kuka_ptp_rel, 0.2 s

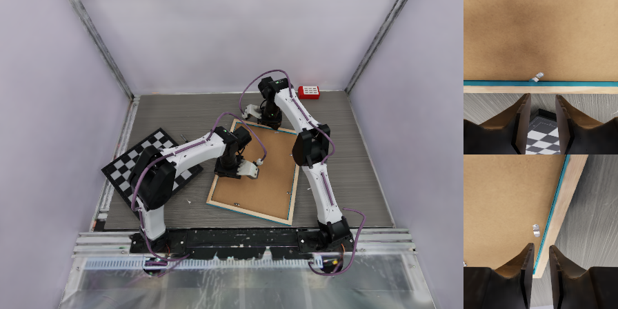R joints 20 150 149 -83 0 -65, 484 -162 57, 9 4 -100, 99 -9 9, 17. L joints -46 110 83 -61 3 59, 257 70 61, -1 -7 -100, -97 25 0, 26. Camera -116 16 856, 50 2 -87, 0 -100 -2

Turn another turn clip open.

R: GRIP(16.1)
L: PTP_REL {A1 0.00, A2 0.06, A3 -0.04, A4 0.05, A5 0.00, A6 0.01}
L: GRIP(27.5)
